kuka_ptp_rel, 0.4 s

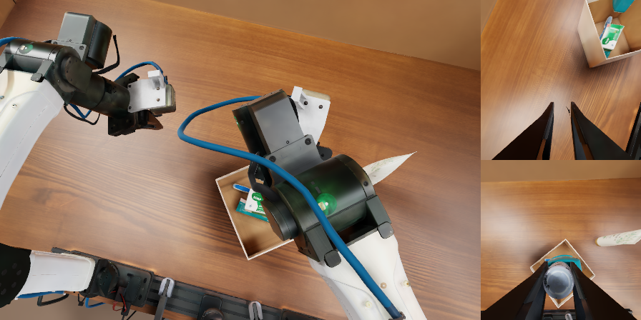R joints 42 91 100 -74 21 37, 309 -60 286, 52 0 -85, -1 -100 0, 32. L joints 3 95 84 -70 26 71, 336 201 189, 17 -44 -88, -93 -37 1, 24. Camera 145 -21 763, 26 6 -96, 25 -97 0

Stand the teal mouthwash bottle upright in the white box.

R: PTP_REL {A1 -0.13, A2 -0.25, A3 -0.59, A4 0.08, A5 -0.08, A6 -0.13}
R: GRIP(0.0)
L: GRIP(24.9)
